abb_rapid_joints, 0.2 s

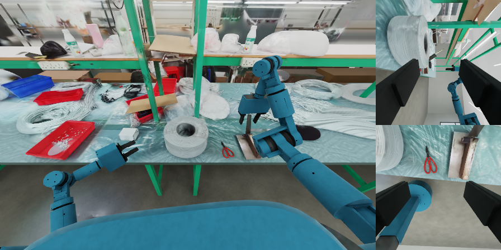R joints 166 -89 67 69 33 -138 -149, 547 -388 309, 1 -1 -100, 1 -100 1, 72. L joints -94 -101 73 -112 -72 79 -22, 508 234 215, 55 -83 -1, 0 -1 100, 52. Torso joints 255. Base. Head -6 43. Camera 59 -8 766, 73 -8 -68, -10 -99 0
T_ROB_R: MoveAbsJ [165.7,-88.8,67.3,69.0,33.3,-137.7,-149.4], vmax, fine, tool0;
T_ROB_R: g_MoveTo 72.0;
T_ROB_L: MoveAbsJ [-93.7,-101.2,73.2,-112.1,-72.2,78.7,-21.9], vmax, fine, tool0;
T_ROB_L: g_MoveTo 51.9;
Set_torso [254.9];
Set_base [0.0,0.0,0.0];
Set_head [-5.5,42.9];

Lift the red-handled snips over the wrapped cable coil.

T_ROB_L: g_MoveTo 51.0;
Set_base [8.4,4.6,0.2];
